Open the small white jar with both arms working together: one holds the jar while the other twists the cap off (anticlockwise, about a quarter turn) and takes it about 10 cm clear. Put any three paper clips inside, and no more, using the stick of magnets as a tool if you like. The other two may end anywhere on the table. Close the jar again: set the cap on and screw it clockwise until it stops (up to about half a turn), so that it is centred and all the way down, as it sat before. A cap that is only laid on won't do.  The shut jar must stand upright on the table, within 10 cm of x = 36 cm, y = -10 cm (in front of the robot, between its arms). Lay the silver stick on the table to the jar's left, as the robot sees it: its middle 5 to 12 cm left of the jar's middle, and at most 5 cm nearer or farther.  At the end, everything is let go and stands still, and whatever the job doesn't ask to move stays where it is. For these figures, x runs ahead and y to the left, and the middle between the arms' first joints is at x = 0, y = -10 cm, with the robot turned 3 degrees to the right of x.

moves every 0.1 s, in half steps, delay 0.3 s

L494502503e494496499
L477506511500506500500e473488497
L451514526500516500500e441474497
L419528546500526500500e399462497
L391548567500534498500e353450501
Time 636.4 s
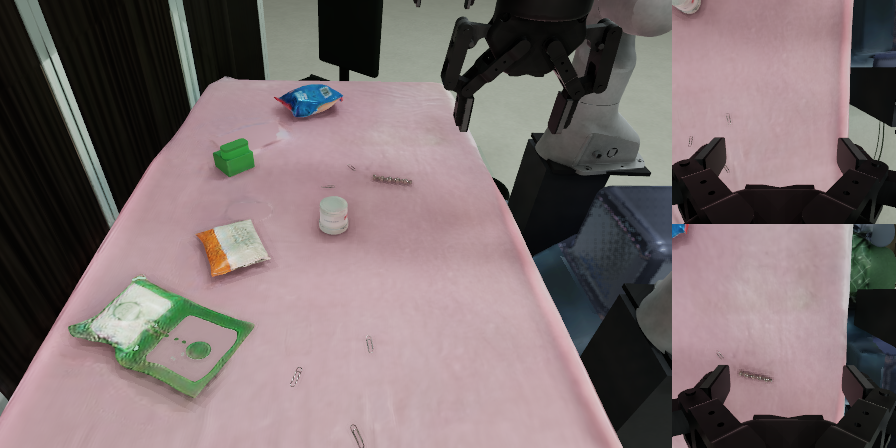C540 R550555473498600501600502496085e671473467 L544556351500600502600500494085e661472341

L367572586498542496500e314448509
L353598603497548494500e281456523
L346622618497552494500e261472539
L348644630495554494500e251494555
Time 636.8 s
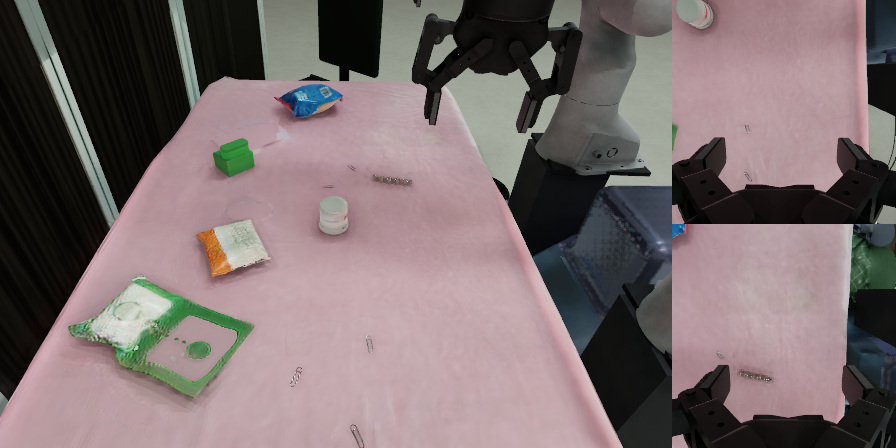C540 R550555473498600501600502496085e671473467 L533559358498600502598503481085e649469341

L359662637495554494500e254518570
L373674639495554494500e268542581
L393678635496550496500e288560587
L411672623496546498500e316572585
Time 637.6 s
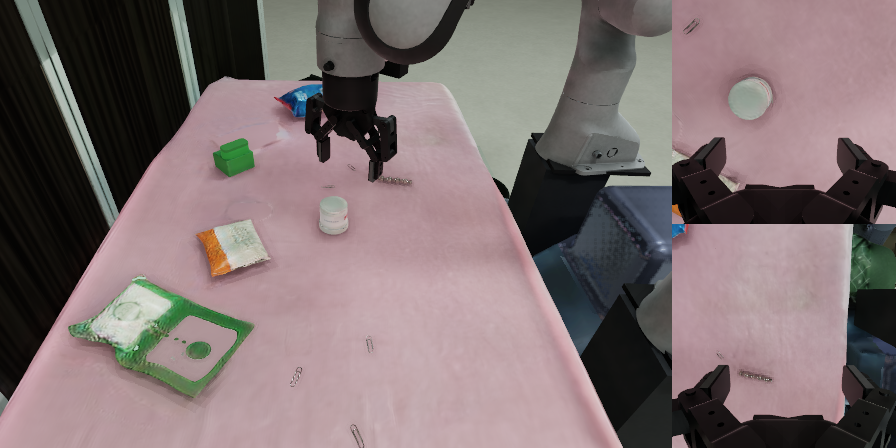C540 R550555473498600501600502496085e671473467 L503600396501600501579500438085e596472356

L473524507498510502500
L480508500498506502500
L486502500498506502500
L490504499
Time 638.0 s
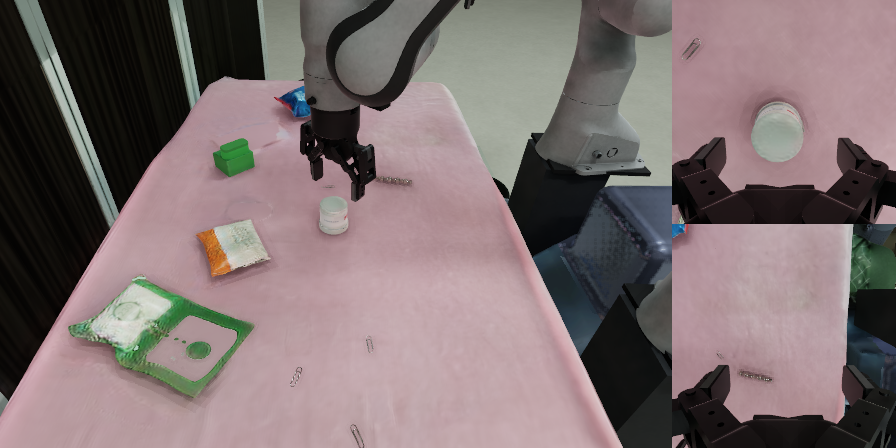C540 R550555473498600501600502496085e671473467 L500611402502600501573499432085e586478362

L494508501
L496508500
L496508500
L496506498
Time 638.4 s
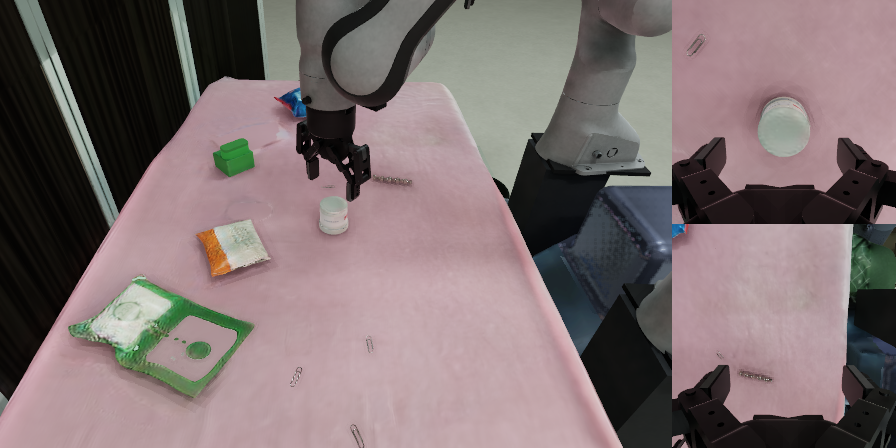C540 R550555473498600501600502496085e671473467 L498610402501600501572500431085e585479362

L496504498
hold
hold
hold
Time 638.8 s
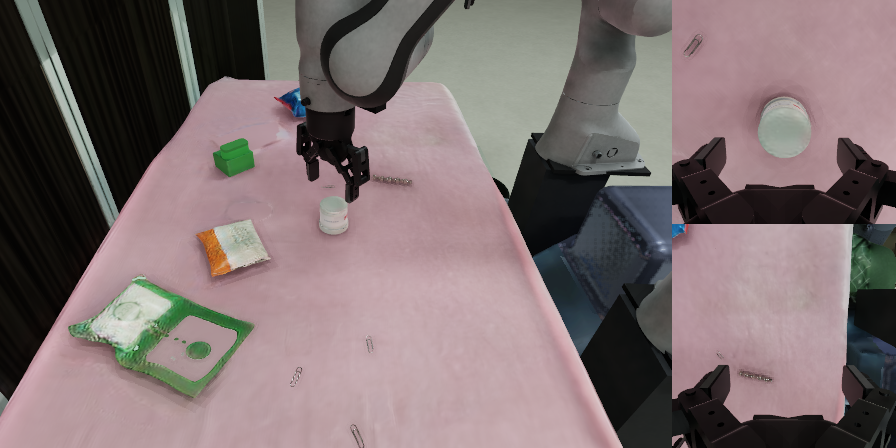C540 R550555473498600501600502496085e671473467 L498611402501600500571499430085e585479363

hold
hold
L506508501500500502481
L510514501500500502481
L512516501500500500484
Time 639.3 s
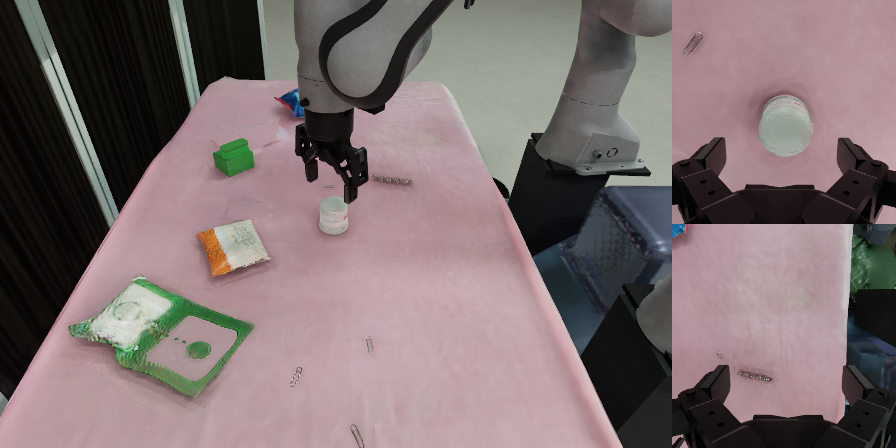C540 R550555473498600501600502496085e671473467 L498611402501600500571499430085e584480363

L512520501500498500494
L510520499
L508518499
L508518499
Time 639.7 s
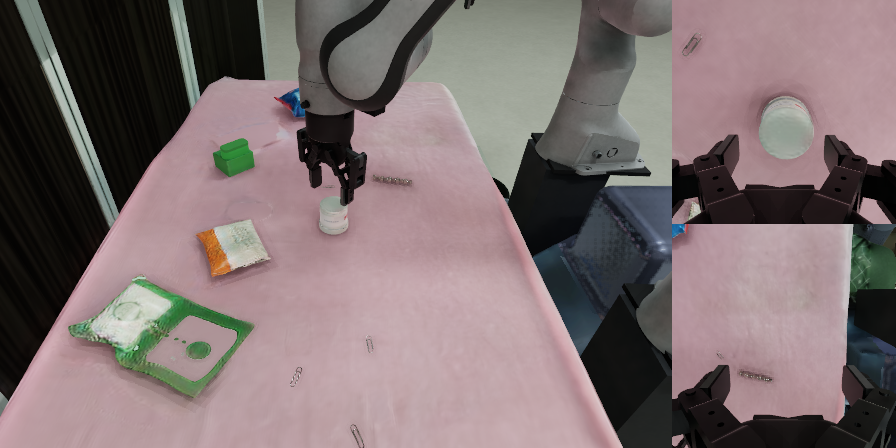C540 R550555473498600501600502496085e671473467 L498613403501600500571499429066e584480364

L508516499
L508514499
L508512499
L508508499
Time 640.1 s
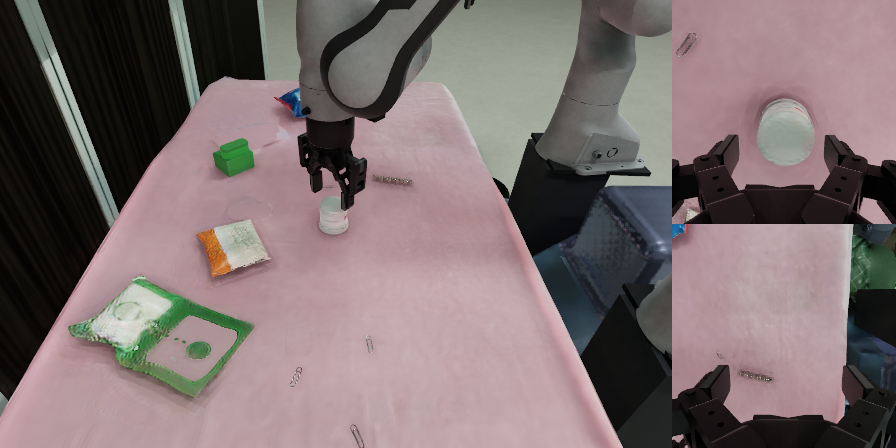C540 R550555473498600501600502496085e671473467 L498615403501600500571499429066e583481364

L508506499
L508504499
L508502499
L508502499
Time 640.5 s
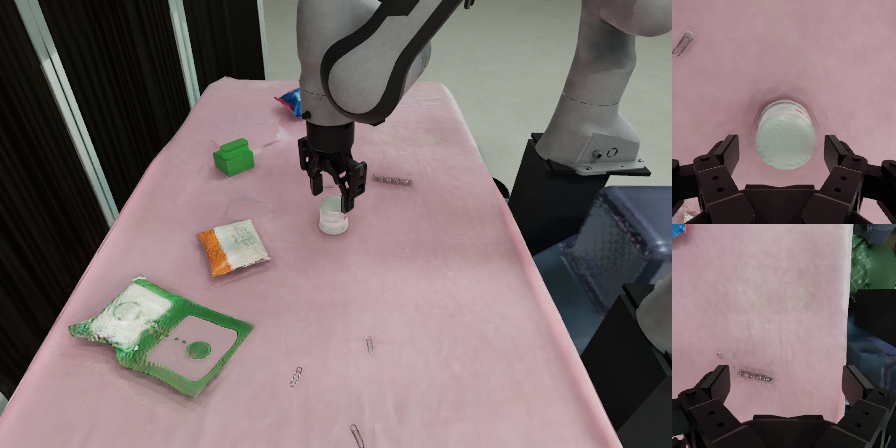C540 R550555473498600501600502496085e671473467 L498617403501600499571499429066e582481364

L506500499
L506498499
L504496500
L502496500
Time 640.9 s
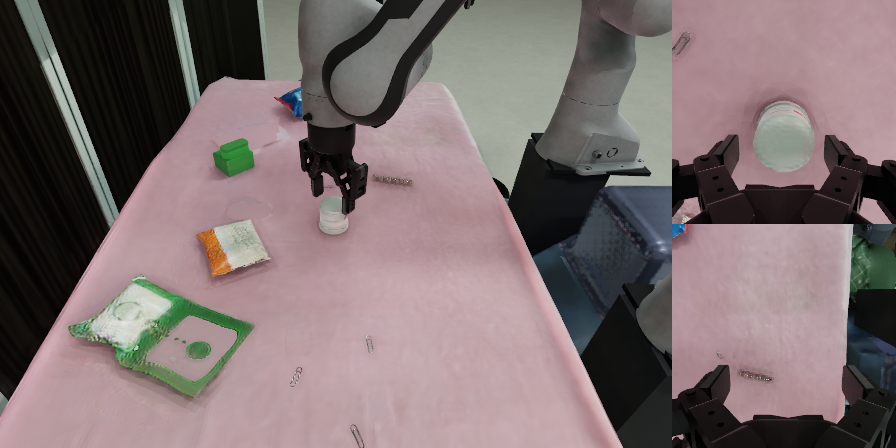C540 R550555473498600501600502496085e671473467 L499617402501600500571499430066e582481364

L502496500
L502496500
L502496500
L502496500
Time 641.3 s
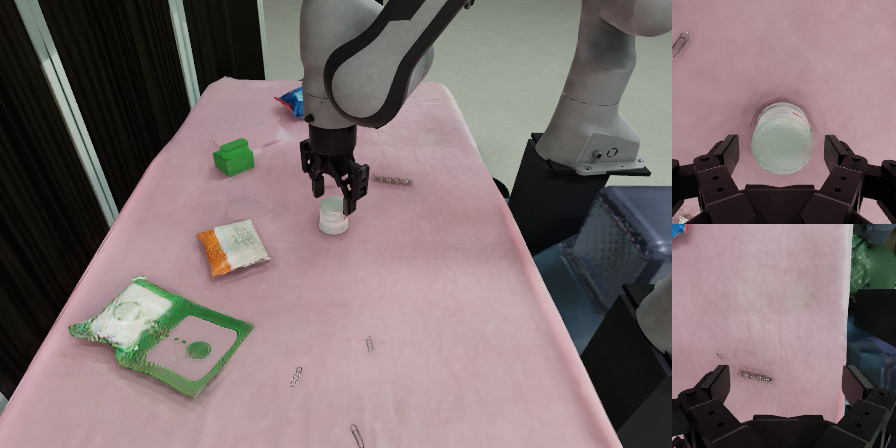C540 R550555473498600501600502496085e671473467 L499617402500600500572499430066e582481364

L502496500
hold
hold
hold
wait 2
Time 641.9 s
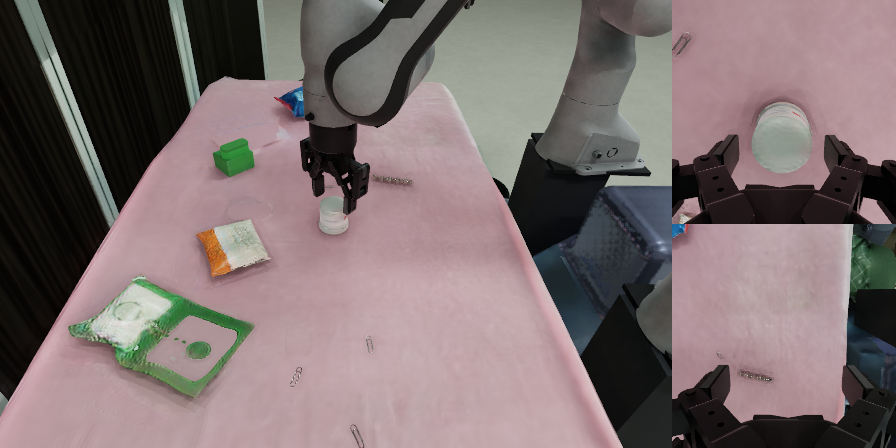C540 R550555473498600501600502496085e671473467 L499617402500600500572500430066e582481364

L500500500500500500460
L500500500500500500460
L500500500500500500460
L500500500500500500460
L500502500500500500460
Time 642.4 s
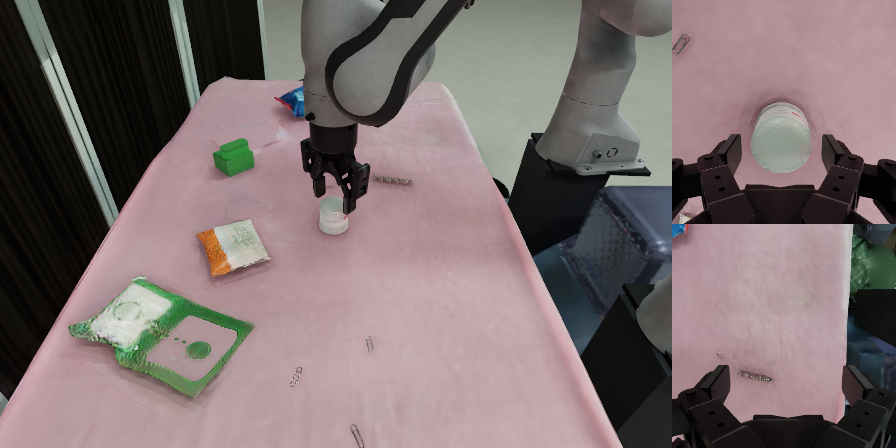C540 R550555473498600501600502496085e671473467 L499617402500600500572500430053e583481364

L500502500500500500460
L500502500500500500460
hold
hold
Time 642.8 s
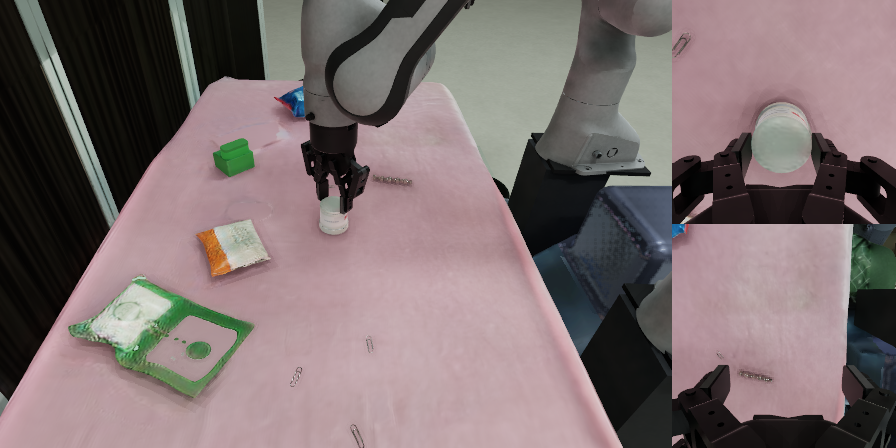C540 R550555473498600501600502496085e670473467 L499617402500600500572500430046e583481364

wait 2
R495514489501514490500 L500484500
R489526475500526480500 L500466500
R484540464501538472500 L502462500
R479546456500544464500 L508462497
R475550455500548462500 L525464491
R471550455499548460500 L539468486
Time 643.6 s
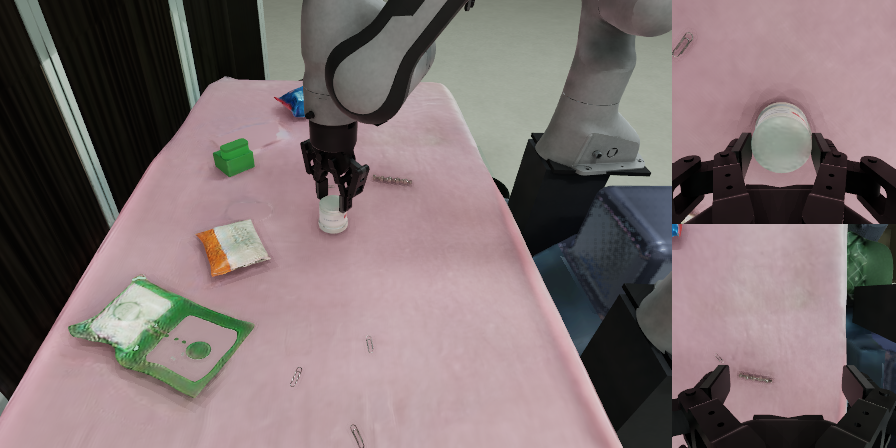C540 R550557471502600502599498487085e666471467 L499615403499600500572501430046e584480364

R473544461498544462500 L564476477
R476538465498540466500 L585480470
R478532466498538468500 L597484465
R480532464498540468500 L601492464
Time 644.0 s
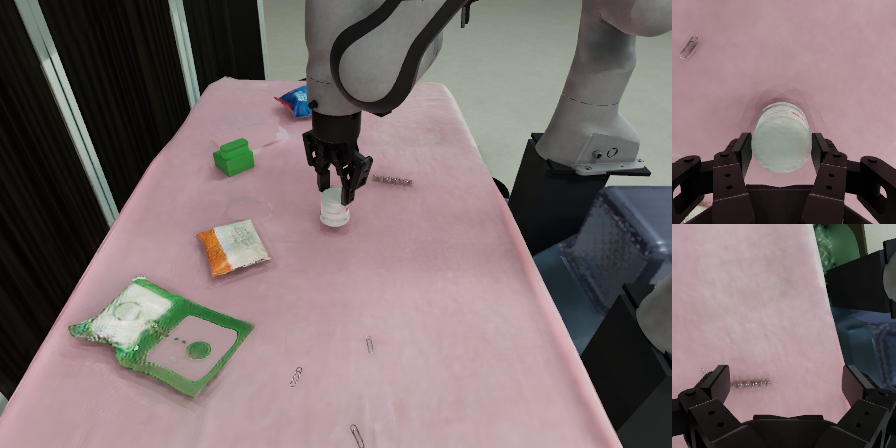C540 R548563465516599501594485469085e654467466 L501612402499600500572501430046e587478362

R479534460498542466500 L601500464
R482528466499534472500 L577500473
R480532464501536470500 L562504479
R479534460500540468500 L549506484
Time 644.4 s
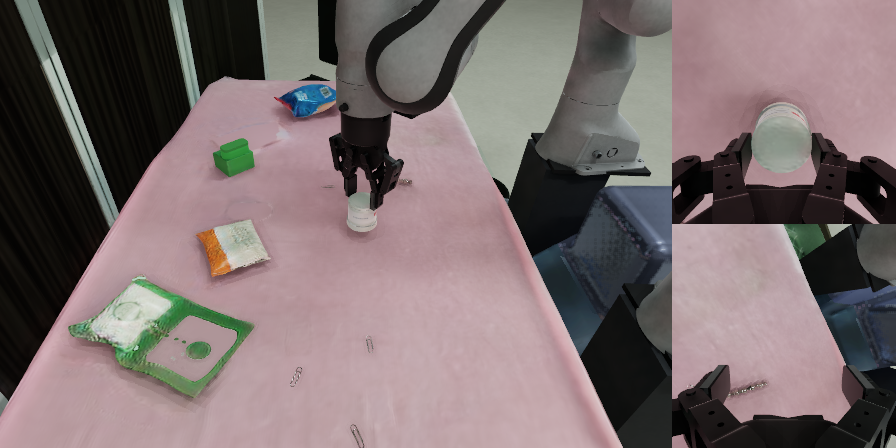C540 R545569460531595495582471451085e638465466 L515612396501600499572499430046e594473359

R479538454500544464500 L533508490
R476542450500546462500 L525508493
R476546450499548460500 L516508498
R474546451499548460500 L508506501
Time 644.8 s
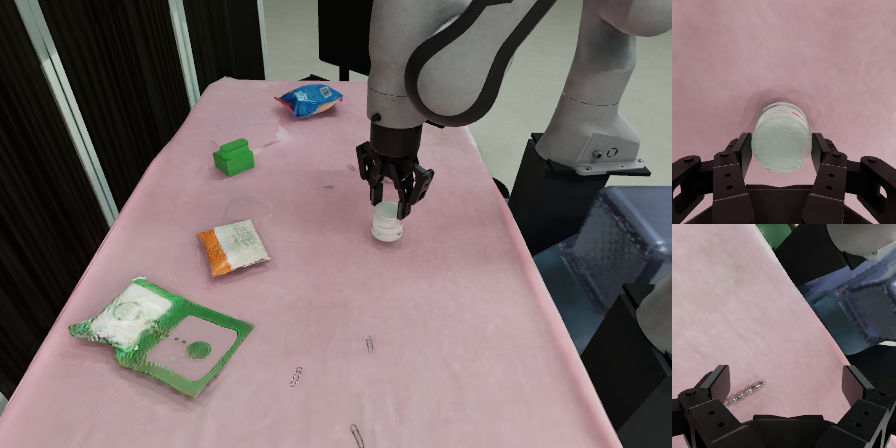C540 R543574456541590489568462437085e625465466 L524614393501600499572499430046e599471357

R474546451499550460500 L504506502
R474544449499550460500 L500506504
R474542449499548460500 L498506504
R474540451497548460500 L496506504
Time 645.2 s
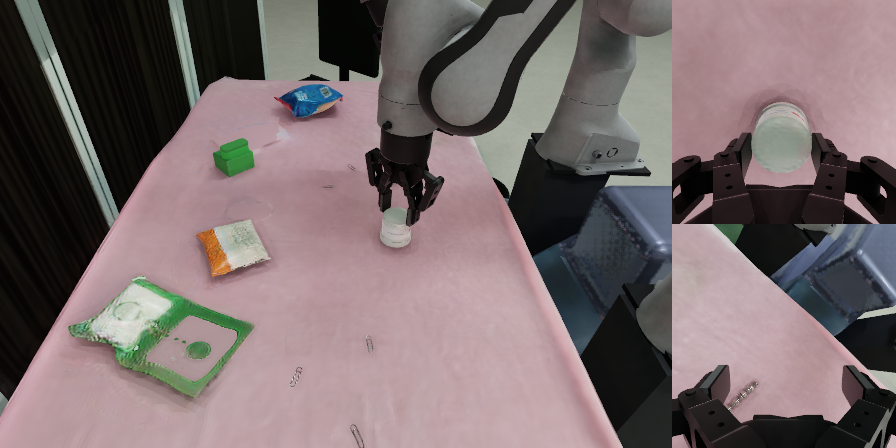C540 R541580450551584480548453426085e613467467 L526615392501600499572499430046e599471357

R474540451497548460500 L495506507
R474540451499548460500 L495508507
R474540453499548460500 L495508507
R476540452499548460500 L495508507
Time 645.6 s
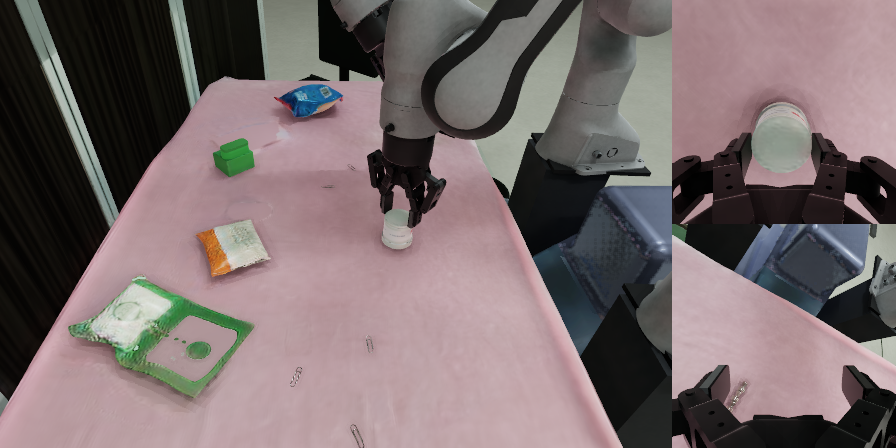C540 R538587442559573465517447417085e599472469 L527616392501600500572499430046e599471357

R476540452499548460500 L495508507
R476540452499548460500 L493508507
R476540452497548460500 L493508505
R476540452497546460500 L494506505
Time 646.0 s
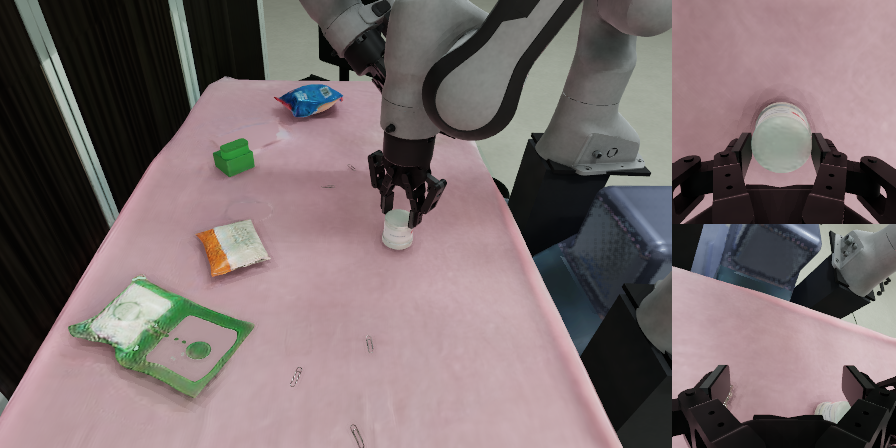C540 R535593435560563451488447416085e590478470 L527616392500600500572500430046e599471357

R474542453499546460500 L494504503
R474542453500548462500 L494502503
R474544451500548462500 L494502503
R472546453502548464500 L496502500
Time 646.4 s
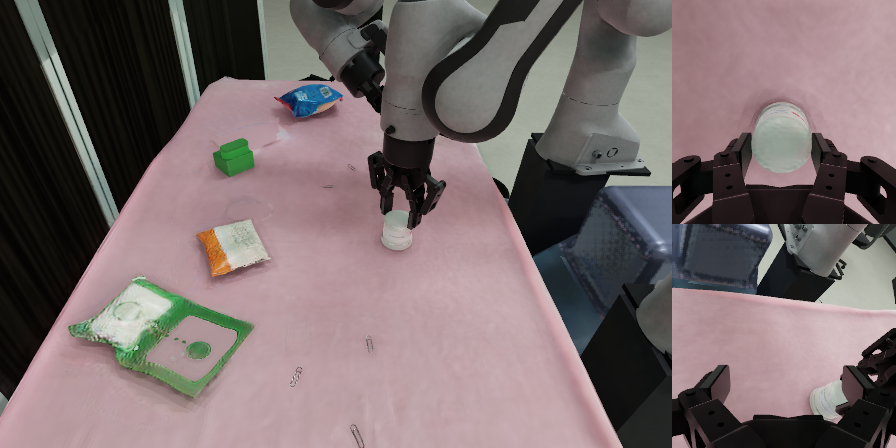C540 R533598429559554439464450421085e584482471 L527617392500600500572500430046e599471357

R474548453502548464500
R476548452502548464500
R480548452502548464500
R484550449502548464500
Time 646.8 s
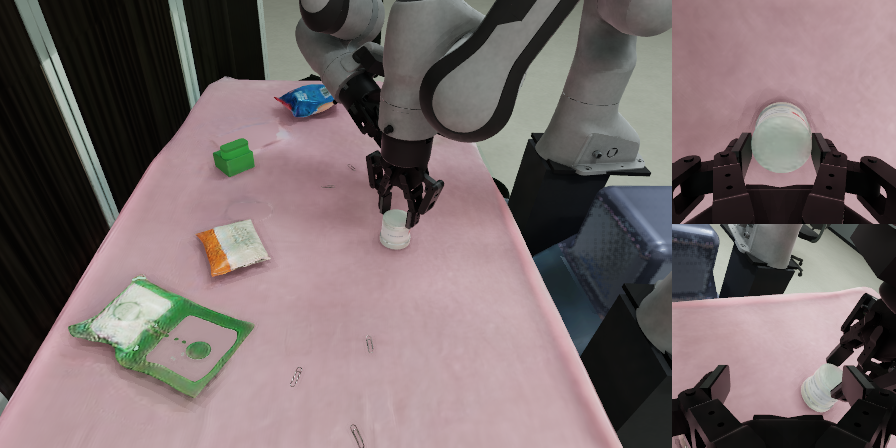C540 R530604420551542425436460434085e577488472 L526617393500600500572500430046e598471357

R486548447504548463500
R490548445504548463500
R492546445504548463500
R494544444504548463500
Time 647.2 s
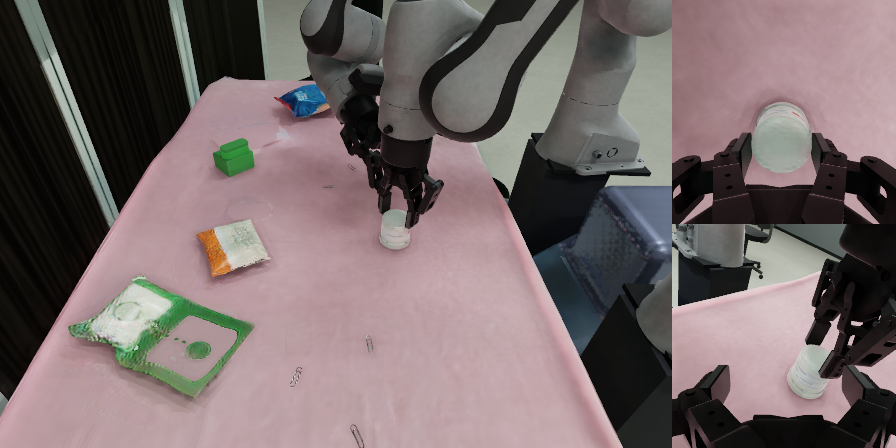C540 R527610415540535415419471449085e574491472 L526617393500600500572500430046e598471358

R498544444504546463500
R500542444504546463500
R501532460503532472500
R506528461504520481500
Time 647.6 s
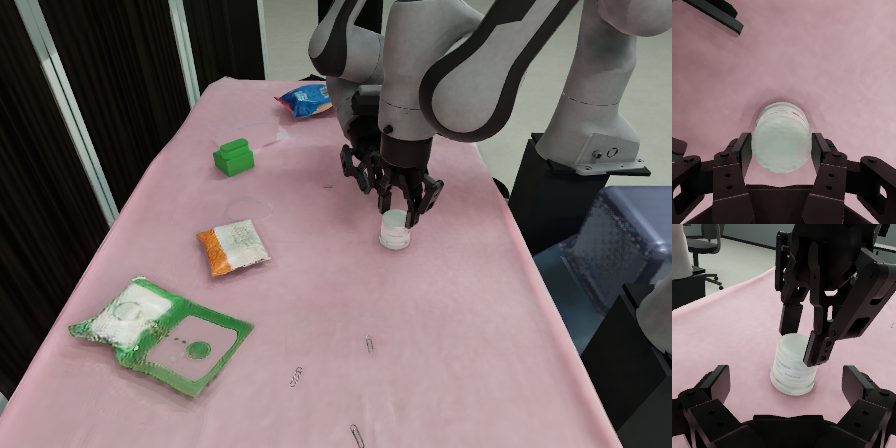C540 R525616406523529407405488473085e571494472 L526617393500600500572500430046e598471358

R504524465503510490500
R502524466503508494500
R502524466504506496500
R503520473504504496500e491510477
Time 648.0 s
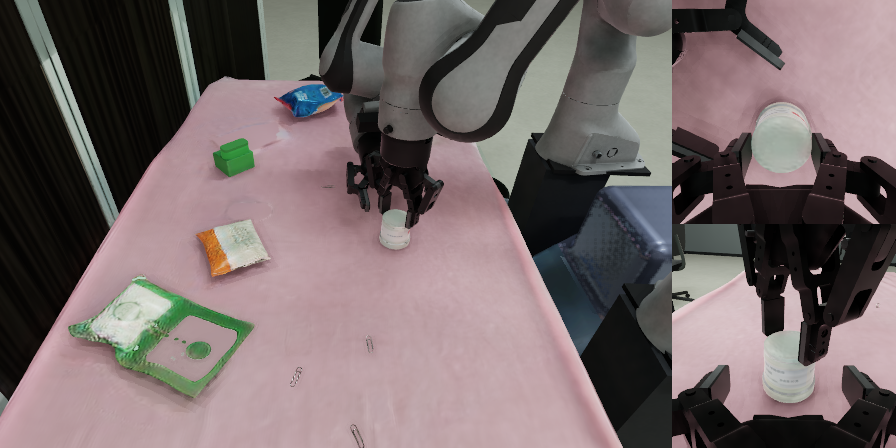C540 R526620400514528405401498484085e570496470 L526617393500600500572500430046e598471358

R501520478
R500520482
R498520482
R496522482
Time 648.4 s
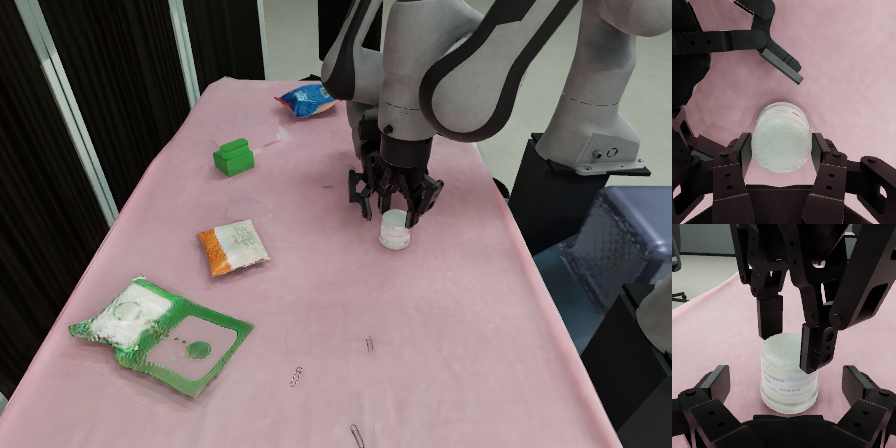C540 R527621396514528405401499485085e569496469 L526617393500600500572500430046e598471358

R496524480
R494522485
R495518489
R493516493
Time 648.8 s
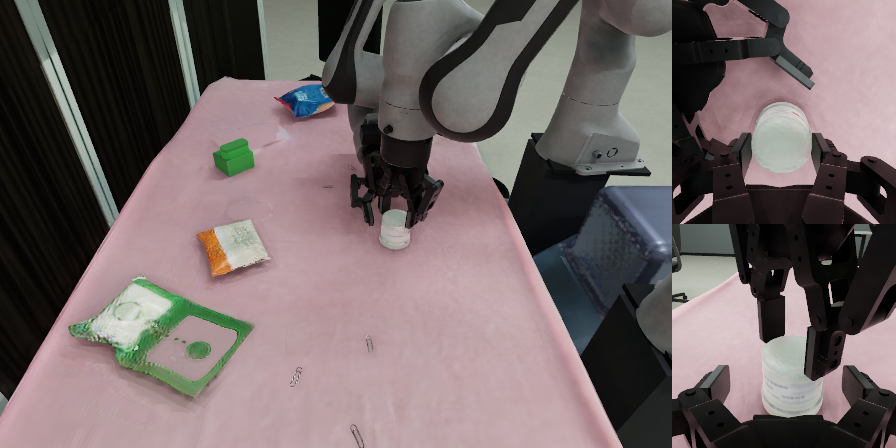C540 R527622394514528405401500485085e569497467 L526617393500600500572500430046e598471358

R493514495
R493514495
R493514495
R495512494
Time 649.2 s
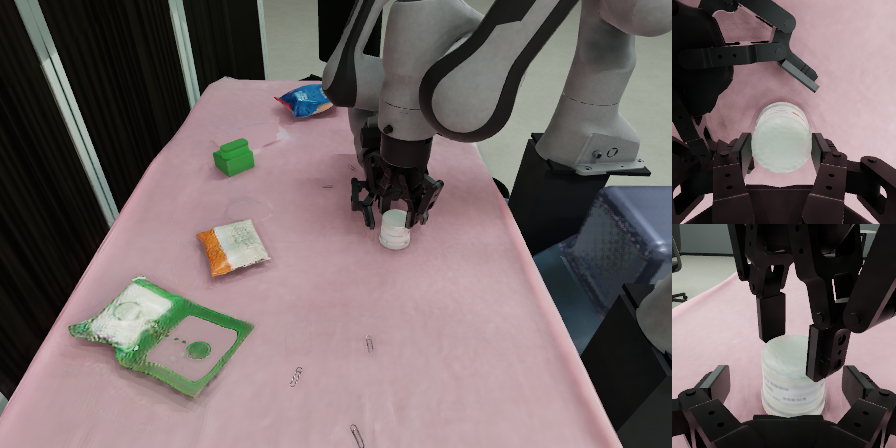C540 R528623393514528405401500485085e569497466 L526617393500600500572500430046e598471358

R498508496
R498506498
hold
hold
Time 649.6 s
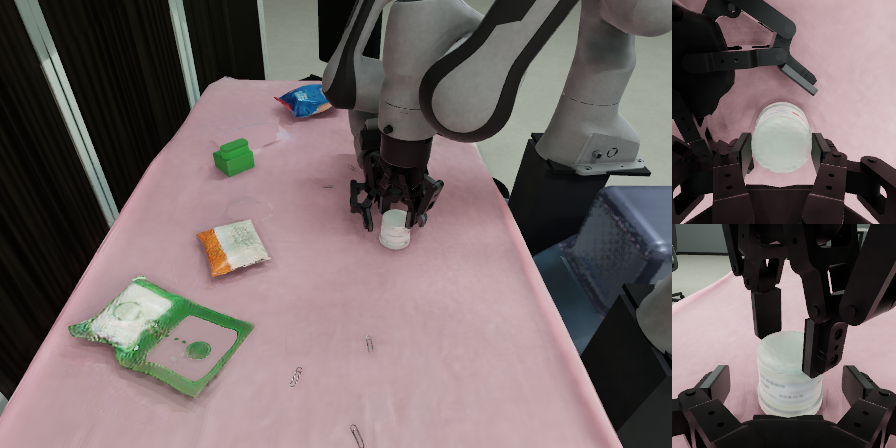C540 R527624392513529405401500486085e568498466 L526617393500600500572500430046e598471358

hold
hold
hold
hold
